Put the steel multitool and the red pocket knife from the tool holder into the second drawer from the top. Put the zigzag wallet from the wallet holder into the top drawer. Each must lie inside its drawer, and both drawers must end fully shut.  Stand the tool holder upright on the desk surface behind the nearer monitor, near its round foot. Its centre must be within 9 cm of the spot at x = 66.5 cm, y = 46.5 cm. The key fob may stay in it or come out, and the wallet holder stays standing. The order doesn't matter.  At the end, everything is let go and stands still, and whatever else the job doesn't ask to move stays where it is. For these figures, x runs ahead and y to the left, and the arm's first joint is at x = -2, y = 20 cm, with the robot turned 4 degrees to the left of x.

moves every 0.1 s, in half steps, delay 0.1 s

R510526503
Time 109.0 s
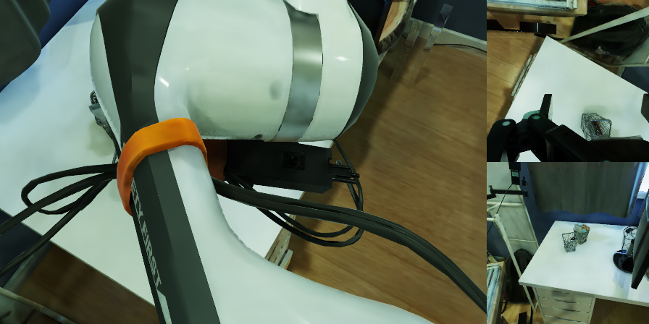C564 R495645310478596482402478504088e532582205

R519554506501502502500
R534596514501502504500
R548628517504502507500
R562658519505504509500
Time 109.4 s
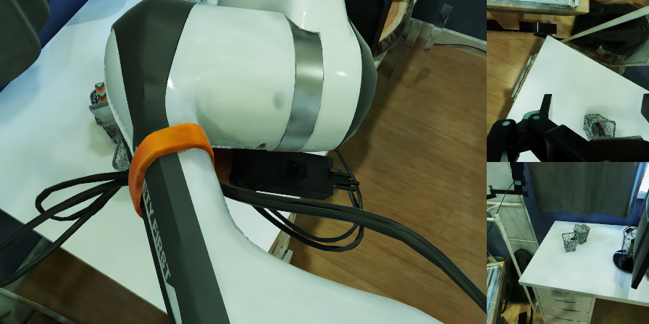C564 R497652311477596482403478505088e532581206

R570674518505504509500
R572682518505504509500
R570684518505504509500
R568684519505504509500
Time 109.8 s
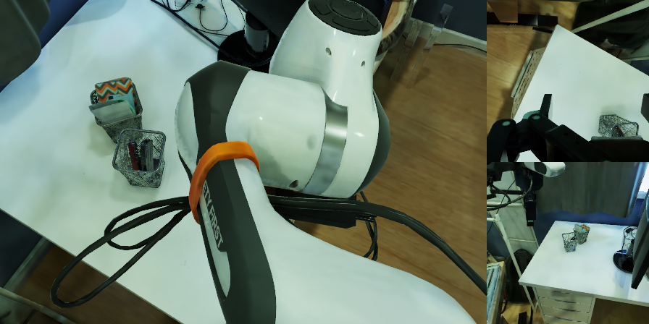C564 R508681314473595484404474507088e532579212

R566684520506504511500
R564684520506504511500
R565686522504504511500
R565686524504504511500
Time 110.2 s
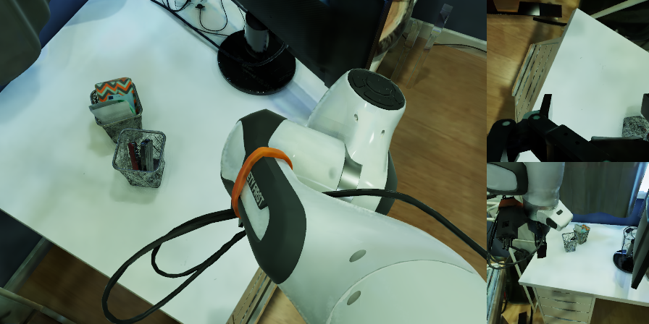C564 R517704316469594488405470508088e532576226

R568690525503504509500
R571694528503504508500
R572696530502504506500
R570700537503504509500
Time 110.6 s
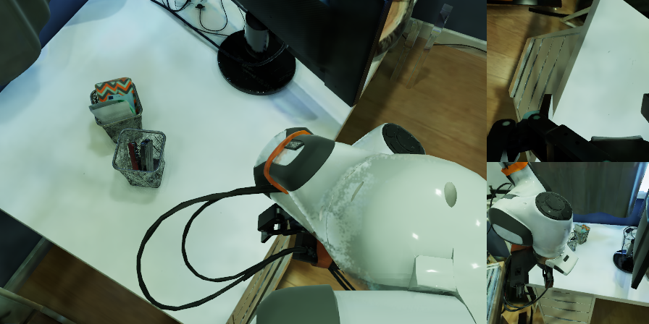C564 R527733318462592492408463511088e533579259

R571704539505506513500
R569708540511514526500
R562710540517520537500
R545686538524528551500
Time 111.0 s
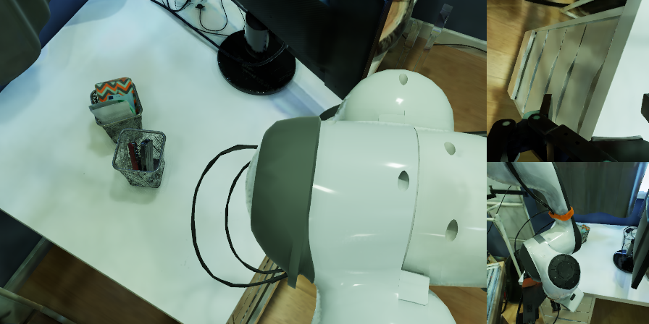C564 R536760321453588498413454516088e540595289

R528662537529534560500
R513624538533538565500
R500596538537540565500
R492574539537538564500
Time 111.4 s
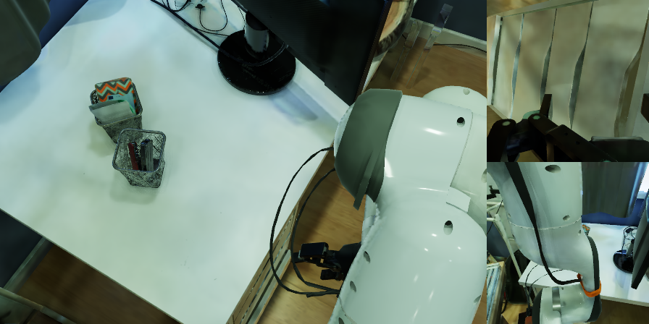C564 R538780322429568518435427522088e561619303

R486562539535538560500
R480552539530534551500
R476546540526530544500
R466538543522522533500
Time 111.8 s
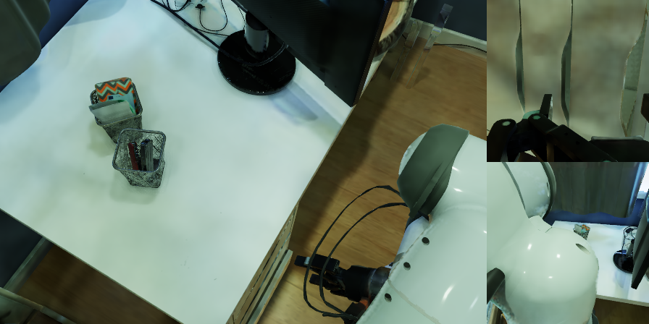C564 R536786324419545537460411520088e577637302

R459528548517516526500
R456520549514510516500
R457512548510506509500
R473504539508504506500
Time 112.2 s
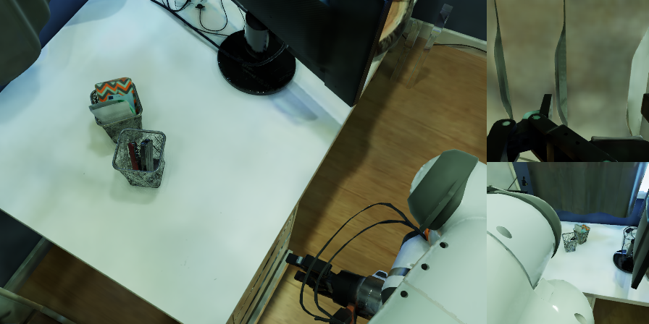C564 R529791329416531545474405517088e582650301

R488500527507504502500
R500498517
R504498511
R503498509
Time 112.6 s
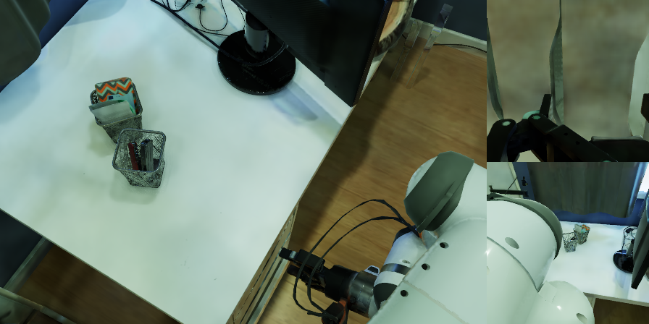C564 R527792331416530545475405516088e582652301

R503498509
R501498508
R499498504
hold
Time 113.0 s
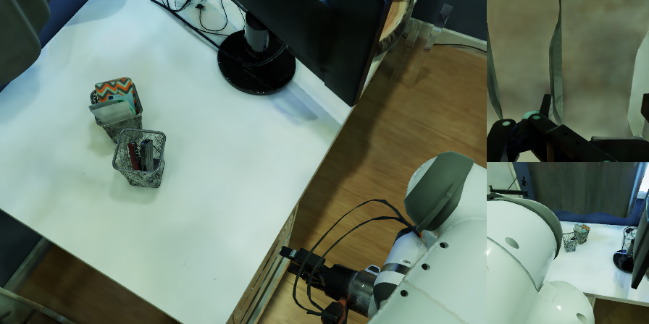C564 R528791332417529547474404514088e582652301

hold
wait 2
R490504508
R480508515
R469508521
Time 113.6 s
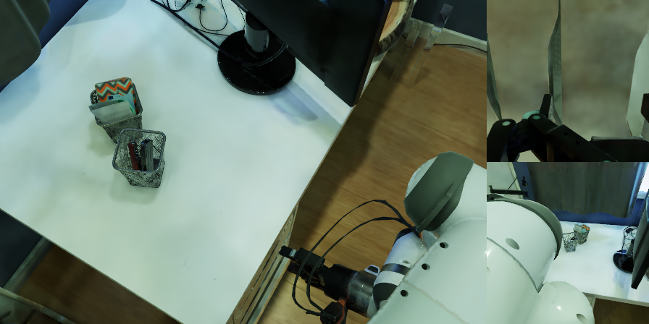C564 R527791332417529548475404514088e582652301

R463508521
R460508520
R464510519
R467514515
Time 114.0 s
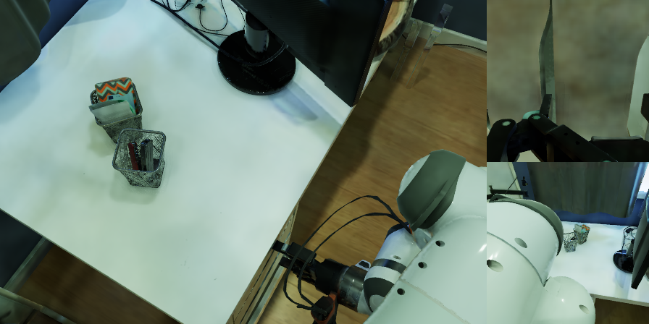C564 R522791336417527548477404513088e580654303

R471518514496498495500
R473520514496498495500
R469518515
R472518512
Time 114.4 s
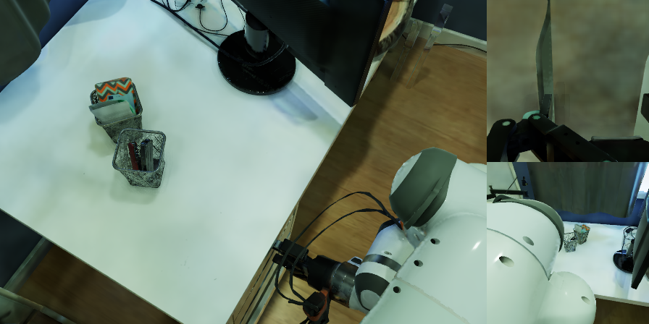C564 R518793338417527549476404514088e578655304

R480520509
R492528503
R499536498
R505540496
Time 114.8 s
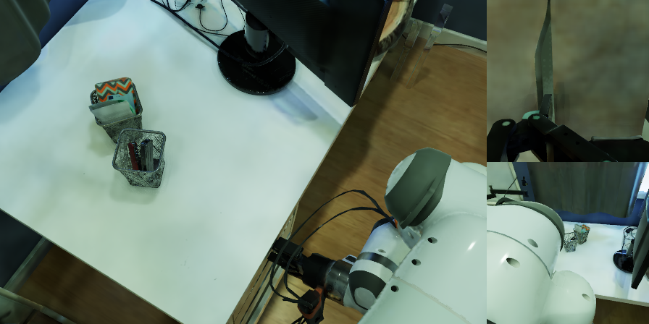C564 R516794339417527548476404513088e577656305

R510542492
R523542486496498493500
R536542477493496492500
R560540465488496483500
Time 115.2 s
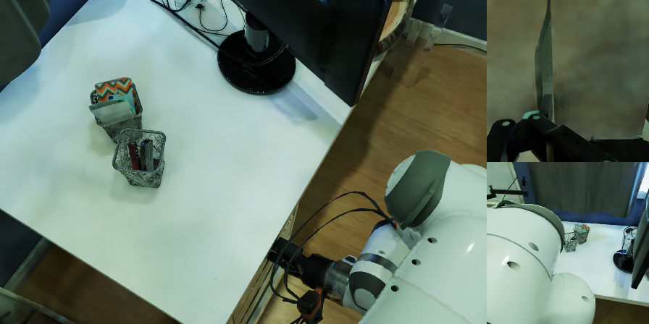C564 R516794339417526549477403512089e578656305

R582536450483496474500
R606534438477496464500
R621532429472498457500
R630528423468496450500
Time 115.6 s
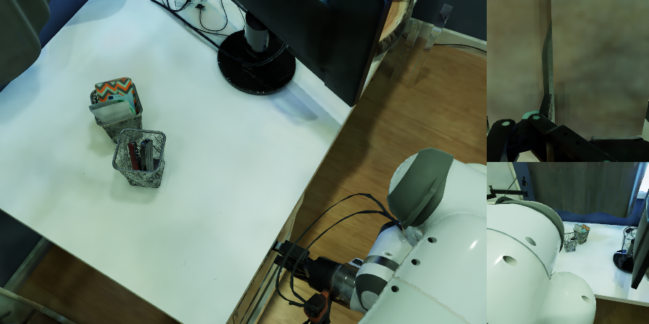C564 R523794335418532548472405515089e578652304

R630526423467498448500
R628522424467498448500
R625520425467498448500
R623518426468498450500
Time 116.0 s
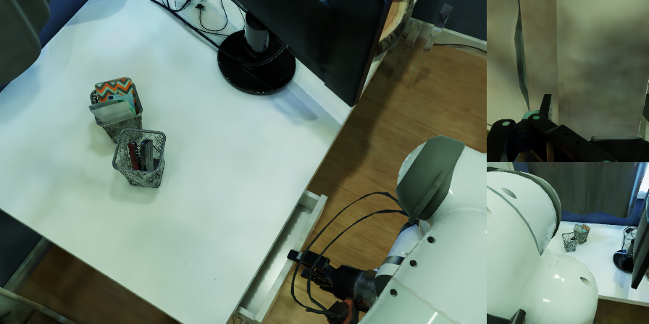C564 R537793328425550544456413524089e577642303

R621516427468500450500
R617514428469500452500
R613514429469502453500
R599514438471502459500
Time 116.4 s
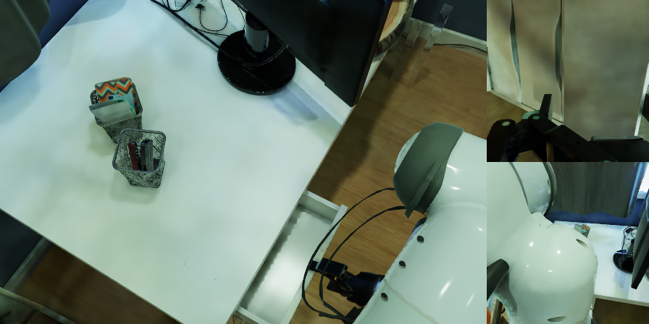C564 R550793321435566538442425531089e574633303

R585514445475502464500
R563516457478500474500
R548516467483500481500
R537516472484502484500
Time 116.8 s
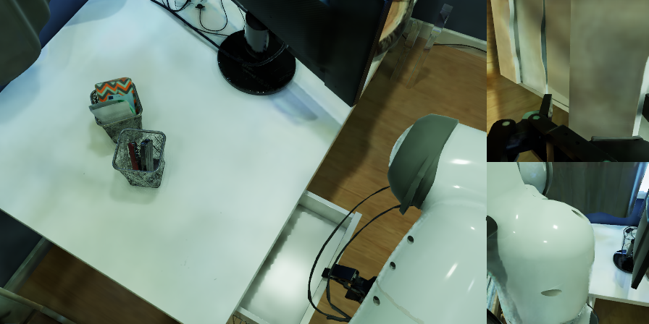C564 R556792317441573534435432534089e572629303

R533516474487502486500
R531518474487502486500
R531518474487502487500
R531518474487502487500
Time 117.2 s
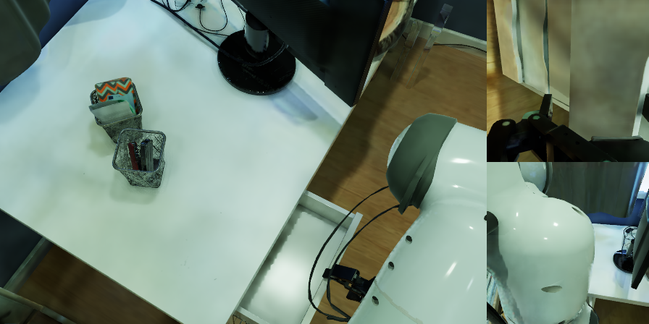C564 R556792317442574534435432534089e571629303

R531518474487502487500
R529490475483502482500
R526462478482502479500
R521436482478502474500
R511412488478502474500
R494400502484502478500
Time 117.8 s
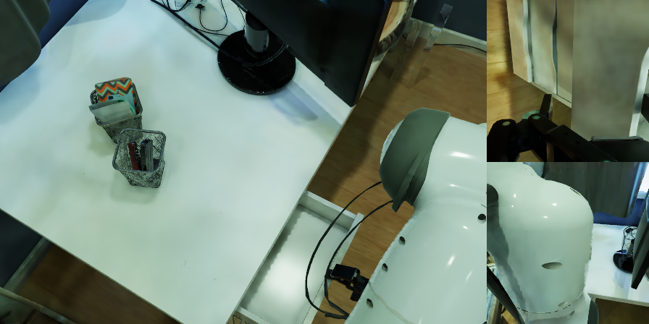C564 R558790316447579530430439537088e568625303

R481396513487502481500
R471406525491502486500
R463416534492502488500
R450418551492502490500
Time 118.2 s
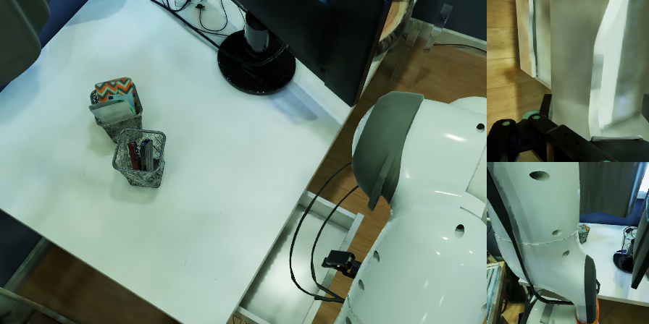C564 R555779320452584527426445538088e558613301

R440418565495502491500
R426408585494502489500
R416398599496500489500
R409388610496500489500
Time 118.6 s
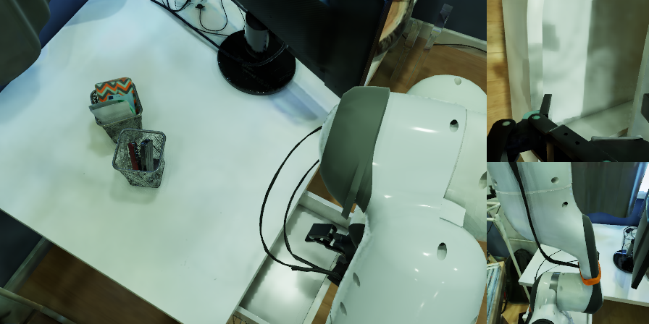C564 R543769335454585526424447538088e548604298

R405384617496500489500
R408384620495498487500
R413386623497498486500
R416390626499498485500
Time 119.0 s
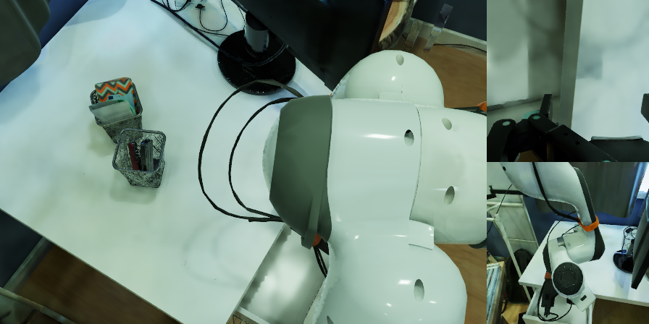C564 R527754353456586524421450536088e536596293

R417392628500500487500
R415396629500500487500
R411400628501498485500
R404406628504494482500
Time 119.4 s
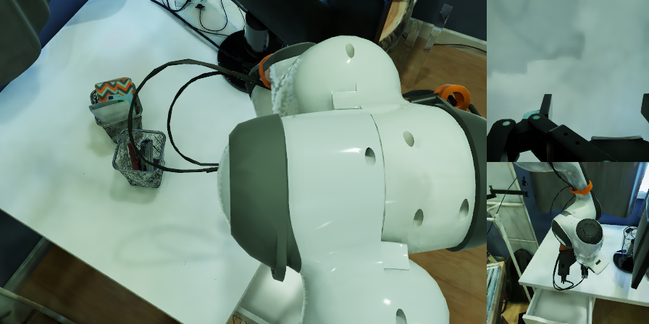C564 R513741370458588522419452534088e529593289

R398410626505492479500
R388420623511486475500
R380430619514482472500
R367452611518472466500
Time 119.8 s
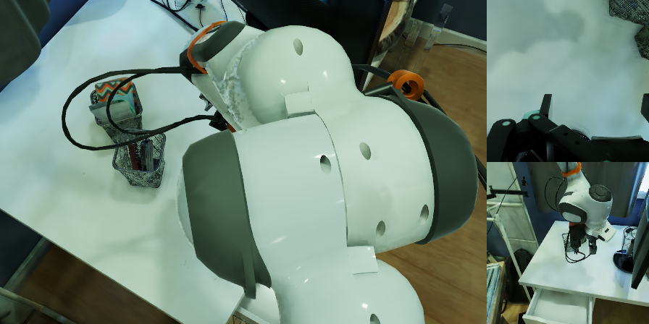C564 R492726388464591521412459523088e519593288

R356470604520466461500
R348490593525458455500
R343502586529452454500
R352510579529454456500
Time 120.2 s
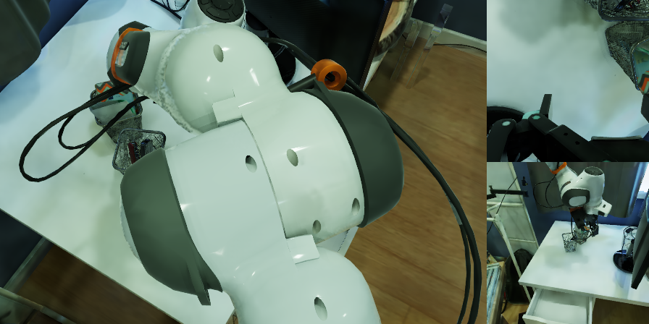C564 R471722397474594522404473502088e509597289

R365510574528456459500
R388514568525466468500
R406514564521474474500
R422522556515486482500
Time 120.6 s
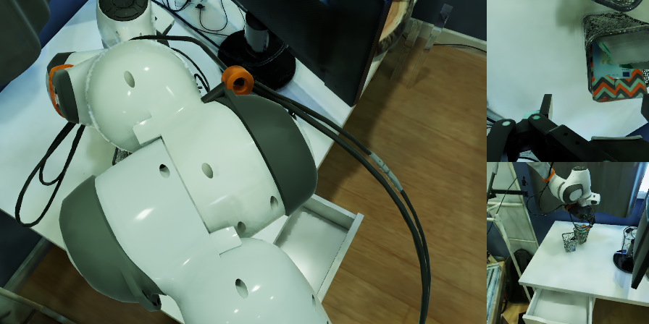C564 R447725404486595528403493475088e494607292

R431528551511494488500
R444528545508498491500
R452524540506500494500
R469512534504502494500
